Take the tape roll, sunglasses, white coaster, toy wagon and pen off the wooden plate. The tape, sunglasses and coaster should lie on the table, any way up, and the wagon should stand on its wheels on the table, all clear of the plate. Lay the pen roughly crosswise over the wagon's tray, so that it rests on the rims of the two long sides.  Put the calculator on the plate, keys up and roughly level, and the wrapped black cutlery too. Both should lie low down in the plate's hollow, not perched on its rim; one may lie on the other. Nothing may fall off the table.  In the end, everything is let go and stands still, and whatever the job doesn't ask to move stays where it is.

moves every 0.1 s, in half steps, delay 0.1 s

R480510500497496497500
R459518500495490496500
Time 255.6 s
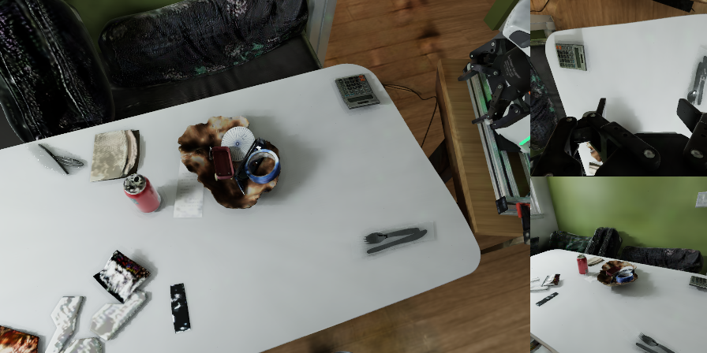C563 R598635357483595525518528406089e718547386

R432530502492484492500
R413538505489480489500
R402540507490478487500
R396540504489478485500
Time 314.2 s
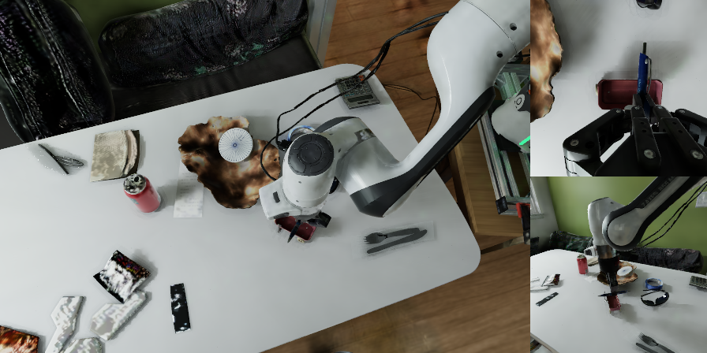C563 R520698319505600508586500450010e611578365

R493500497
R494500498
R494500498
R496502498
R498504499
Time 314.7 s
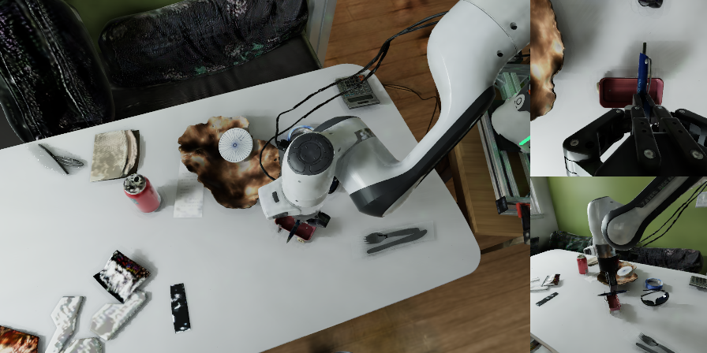C563 R519697319504600508587500450010e611578365

R500504500
R500506500
R500504500
hold
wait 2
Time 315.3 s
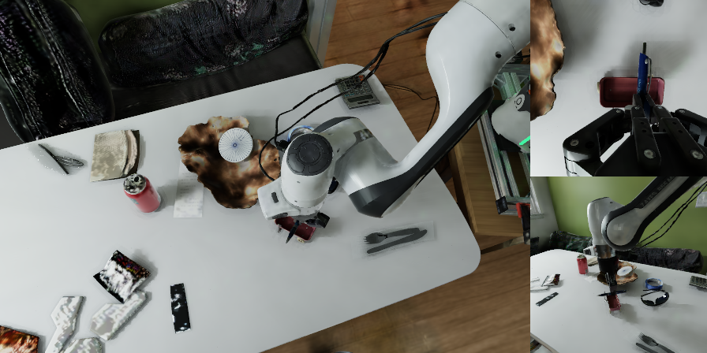C563 R519698319504600508586500450010e611578364

hold
hold
hold
R502514501
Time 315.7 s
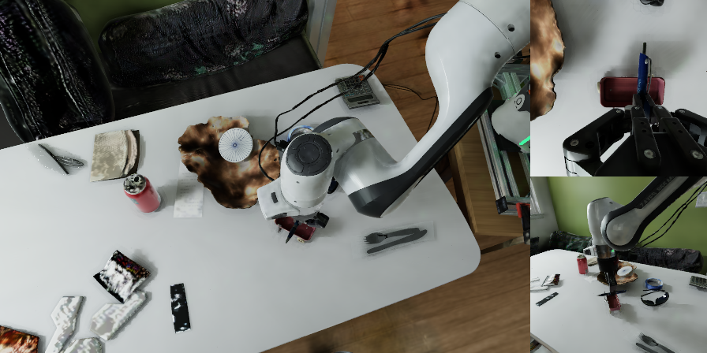C563 R519698319505600508586500450010e610578364

R502526501
R500530500
R498532499
R494528498
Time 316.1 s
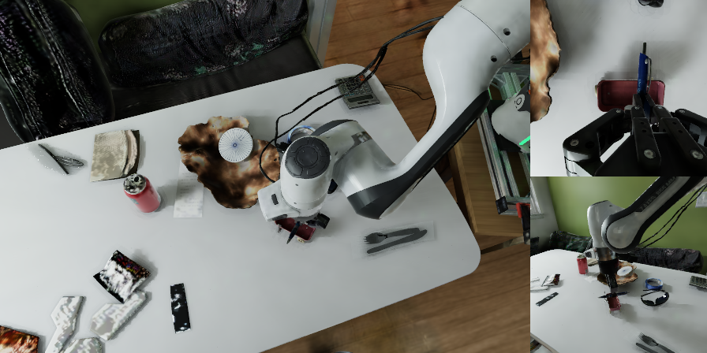C563 R520701319506599508586499450010e610579364

R493524497
R491522496
R489516495
R486518496
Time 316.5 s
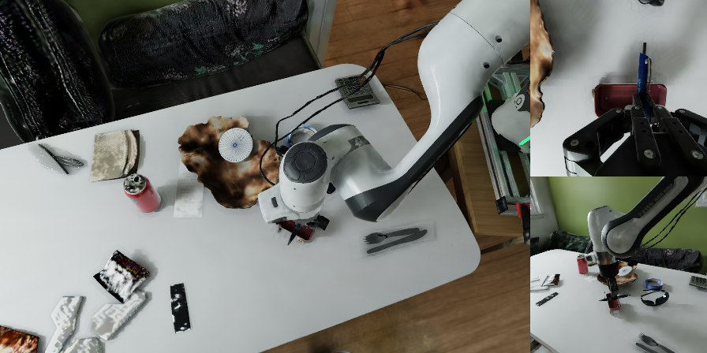C563 R520704319507599508586498450010e609581364

R486518496
R488516497500498506491
R488512497500498506491
R488508497500498506491
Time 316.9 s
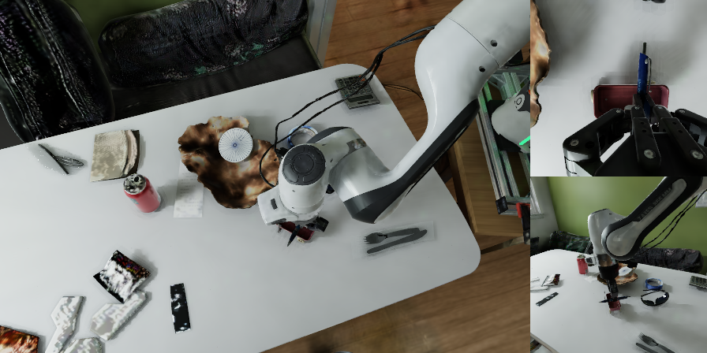C563 R520706319508599508586498450010e608583364

R488504497500498506491
R488504497500498506491
R488504497500498506491
R492504499
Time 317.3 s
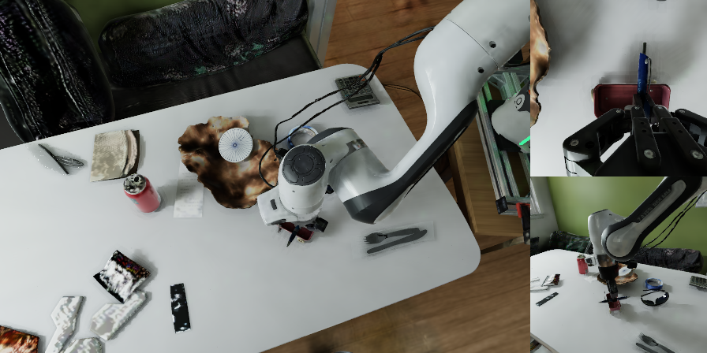C563 R520706319507599508587498450010e608583364

R496504500501498503518
R497502501501500503518
R499500502502500501517
R501500503502500501508
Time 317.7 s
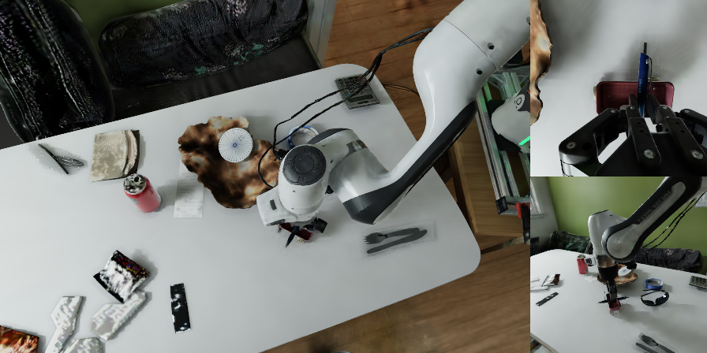C563 R519707318505600507587499450023e608583364

hold
hold
hold
hold
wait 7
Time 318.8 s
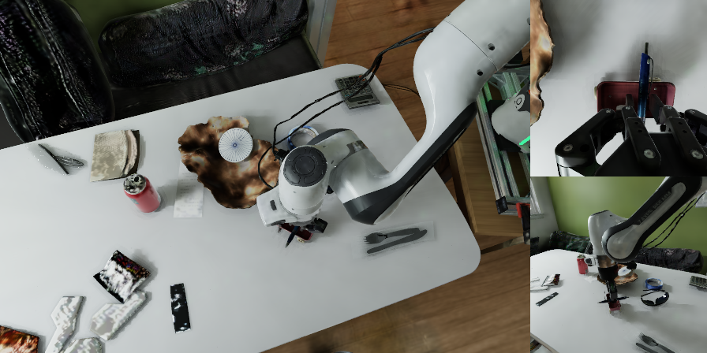C563 R519707319505600508587500451028e608583363

R502476501
R502454501
R496426516501492503500
R491402533500484504500
R485416561501470507500
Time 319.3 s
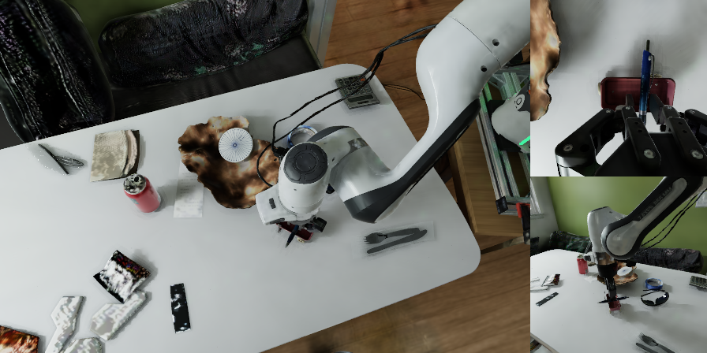C563 R517703318503600508587501451028e609581364

R484438584501458509500
R482462599500452511500
R479480597497448512500
R480486594497446512506
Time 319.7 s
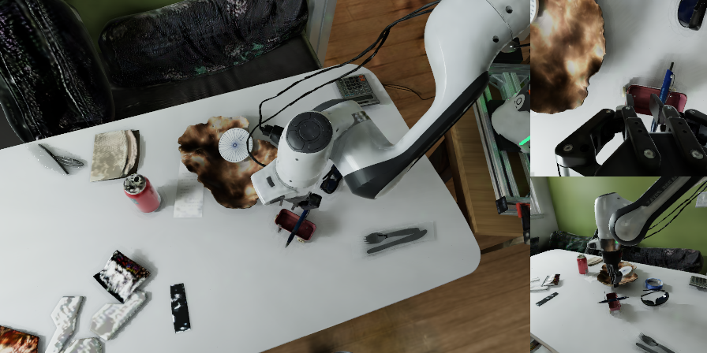C563 R511694330495599509594507467028e611575369

R479484587496446514506
R479482582496446514506
R478478579496444514500
R478478579496444516500
